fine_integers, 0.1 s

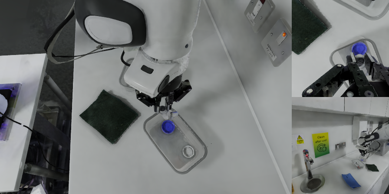R 655 -143 102, 3 -13 -99, 99 11 2, 22. Camera 598 -340 555, 3 45 -89, 100 -7 0
65521,-14342,10219,20221,22501,-1206,2157

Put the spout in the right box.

66968,-20331,7907,22417,20552,-1481,26
